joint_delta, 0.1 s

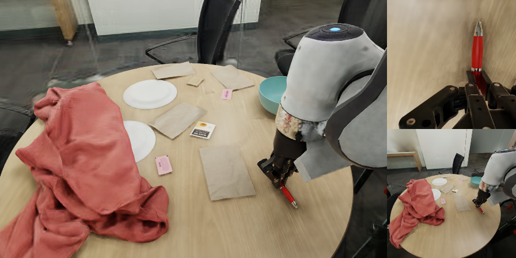R joints 20 34 -4 -144 26 179 34, 419 72 19, 1 -1 -100, 71 71 0, 12. Camera 446 476 492, 32 -69 -65, -91 -40 -2

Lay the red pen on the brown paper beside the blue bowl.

R491508506506501502498489
